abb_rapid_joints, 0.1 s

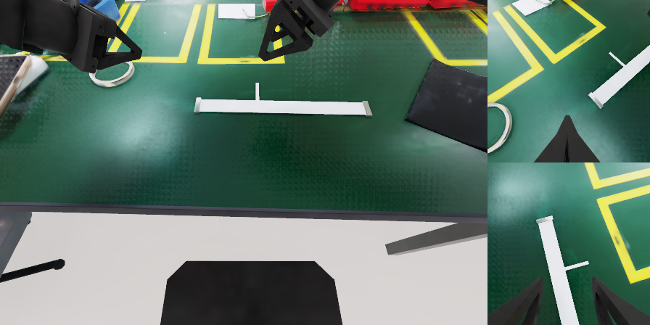R joints -86 34 83 -102 -90 6 62, 552 -15 118, 14 54 -83, 96 -28 -2, 52. L joints 84 -67 -86 123 88 17 -43, 536 198 113, 55 -48 -69, -64 -77 2, 0. Torso joints 140. Base. Camera 220 27 321, 50 0 -87, 0 -100 0
T_ROB_R: MoveAbsJ [-86.4,33.7,82.8,-101.7,-90.1,5.8,61.7], vmax, fine, tool0;
T_ROB_R: g_MoveTo 51.9;
T_ROB_L: MoveAbsJ [83.8,-66.6,-86.0,123.5,88.4,17.2,-43.0], vmax, fine, tool0;
T_ROB_L: g_MoveTo 0.0;
Set_torso [140.0];
Set_base [0.0,0.0,0.0];

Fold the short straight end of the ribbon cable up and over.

T_ROB_R: MoveAbsJ [-82.7,33.8,83.0,-101.6,-86.9,11.6,56.2], vmax, fine, tool0;
T_ROB_R: g_MoveTo 51.2;
T_ROB_L: MoveAbsJ [78.0,-67.7,-87.7,126.0,83.2,16.4,-31.6], vmax, fine, tool0;
Set_base [-0.1,0.0,0.0];
